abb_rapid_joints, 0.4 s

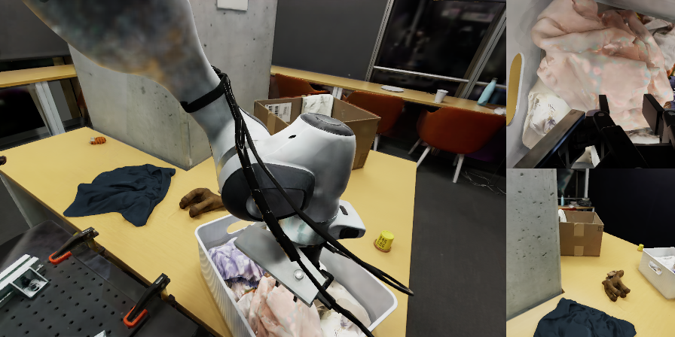R joints -24 28 -14 -118 11 146 -35, 470 -360 169, 0 0 -100, 17 99 0, 39. Camera 173 -428 619, 74 42 -53, 53 -84 7
MoveAbsJ [-23.6,28.3,-13.7,-118.2,10.9,145.8,-35.0], vmax, fine, tool0;
g_MoveTo 39.3;

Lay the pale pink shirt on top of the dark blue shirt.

MoveAbsJ [-24.3,32.2,-12.5,-117.8,12.4,148.9,-36.3], vmax, fine, tool0;
g_MoveTo 40.4;
